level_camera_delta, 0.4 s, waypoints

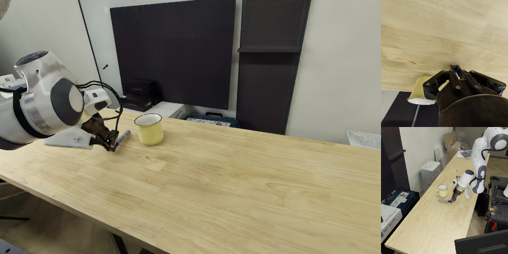R -296 368 562, 10 92 37, -97 1 24, 17. Camera 391, -3 48 88, 100 7 0

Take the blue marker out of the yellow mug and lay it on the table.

R501501501502502500483
